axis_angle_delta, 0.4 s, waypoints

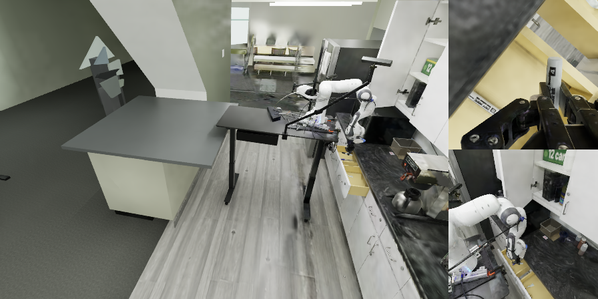R 390 -7 -9, 9 -26 -96, -73 -67 12, 15. Camera -323 -2318 1355, -24 81 -54, 96 28 0

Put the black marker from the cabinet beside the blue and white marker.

position: 0.5 0.2 -7.3; rotation: -0.01 -0.60 0.80 1.9; gripper: 0.0
